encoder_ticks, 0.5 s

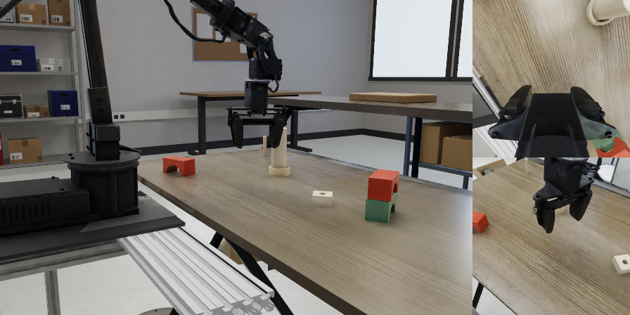R joints -5 -6 35 1 62 -77, 241 -21 83, -2 0 -100, 95 -33 -2, 50. Camera -142 -599 186, 50 84 -19, 86 -51 0
1989,1983,2443,2063,2749,1167,50

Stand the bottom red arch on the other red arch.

2221,1937,2502,2055,2731,1204,51
